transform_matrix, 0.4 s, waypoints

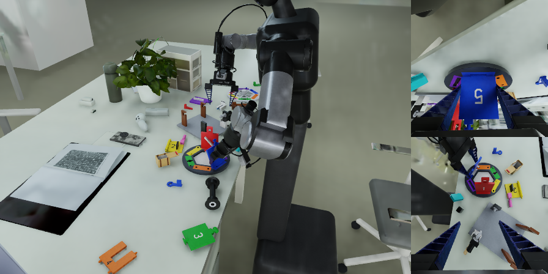R 266 -102 176, -6 53 -84, 99 11 0, 93. L 209 146 40, 41 -18 -90, 42 91 1, 79. Camera -52 1177 834, 25 -80 -54, -96 -29 0
right matrix: -0.094 0.994 -0.056 0.266 0.838 0.109 0.535 -0.102 0.538 0.004 -0.843 0.176; gripper: 0.093
left matrix: -0.810 0.423 0.406 0.209 0.383 0.906 -0.180 0.146 -0.444 0.009 -0.896 0.040; gripper: 0.079

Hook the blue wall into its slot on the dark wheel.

right matrix: -0.094 0.994 -0.057 0.266 0.838 0.110 0.535 -0.102 0.538 0.003 -0.843 0.176
left matrix: -0.676 0.423 0.603 0.199 0.319 0.906 -0.277 0.151 -0.664 0.005 -0.748 0.039; gripper: 0.064
